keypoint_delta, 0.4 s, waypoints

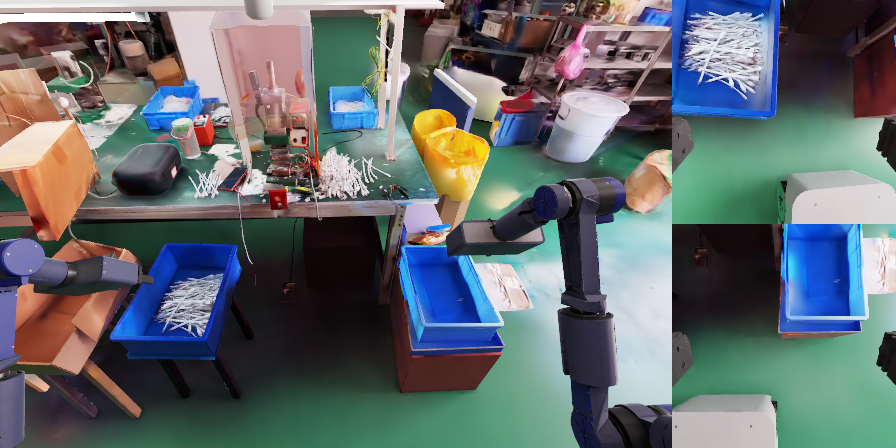R 302 533 492, -1 88 47, 100 0 2, 82. L -468 591 450, 20 84 50, 97 -24 3, 82. Base. Camera 793, 0 67 74, 100 0 0

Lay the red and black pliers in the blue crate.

R500500500500500500500500500 L500500500500500500500500500 B519501501
